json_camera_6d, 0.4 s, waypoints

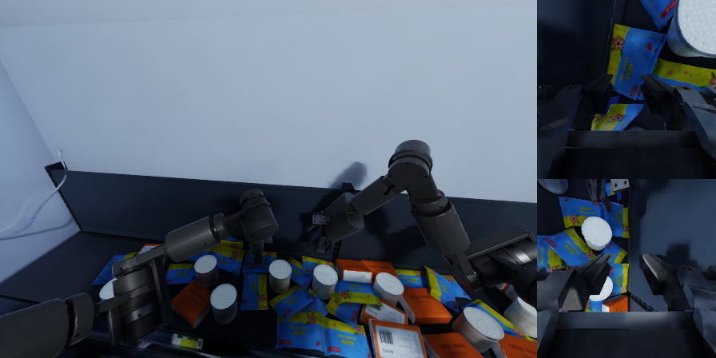R 135 185 578, -33 57 75, 13 -76 64, 45. L -44 281 681, -2 68 73, 17 72 -67, 39. Base. Camera 629, 1 -90 -44
{"right": {"position": [0.135, 0.185, 0.578], "rotation": [-0.935, -0.307, -0.175, 0.131, -0.760, 0.636], "gripper": 0.045}, "left": {"position": [-0.044, 0.281, 0.681], "rotation": [0.985, -0.112, 0.128, 0.169, 0.722, -0.671], "gripper": 0.039}, "base": [0.000, 0.000, 0.000]}

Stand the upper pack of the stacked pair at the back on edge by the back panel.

{"right": {"position": [0.134, 0.185, 0.578], "rotation": [-0.936, -0.307, -0.175, 0.130, -0.761, 0.636], "gripper": 0.045}, "left": {"position": [-0.042, 0.296, 0.688], "rotation": [0.985, -0.114, 0.128, 0.171, 0.720, -0.673], "gripper": 0.040}, "base": [0.000, 0.000, 0.000]}
